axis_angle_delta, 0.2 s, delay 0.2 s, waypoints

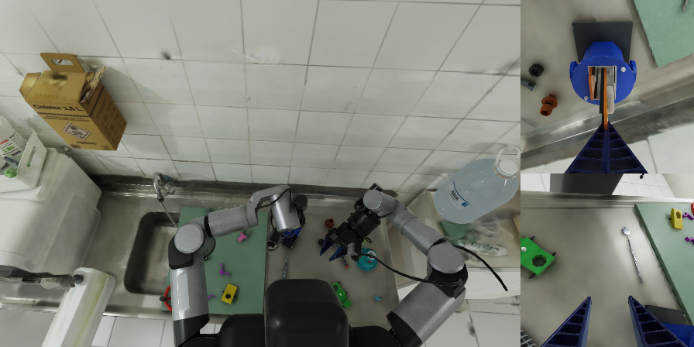R 288 -185 108, -51 57 -65, 39 82 42, 42. L 424 -56 169, 22 -13 -97, 55 84 1, 3. Camera 58 50 1170, 48 0 -88, -2 -100 -1

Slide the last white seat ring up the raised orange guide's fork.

right position: 0.1 -0.1 0.0; rotation: 0.90 0.09 0.43 0.4; gripper: 4.2
left position: -0.2 0.0 -3.1; rotation: 0.34 0.64 -0.69 0.2; gripper: 0.0
